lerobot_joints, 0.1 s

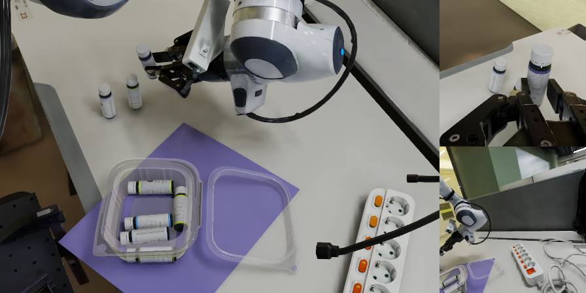R joints 29 45 -11 -100 67 94 15, 431 387 128, -59 69 -42, 67 71 22, 22. Camera 185 -363 864, 28 56 -78, 90 -45 0
{"j1.pos": 29.5, "j2.pos": 45.4, "j3.pos": -10.9, "j4.pos": -100.0, "j5.pos": 66.7, "j6.pos": 93.8, "j7.pos": 14.6, "grip.pos": 27}

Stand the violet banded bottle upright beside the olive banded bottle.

{"j1.pos": 26.2, "j2.pos": 56.9, "j3.pos": -7.8, "j4.pos": -87.7, "j5.pos": 70.9, "j6.pos": 89.7, "j7.pos": 30.9, "grip.pos": 0}
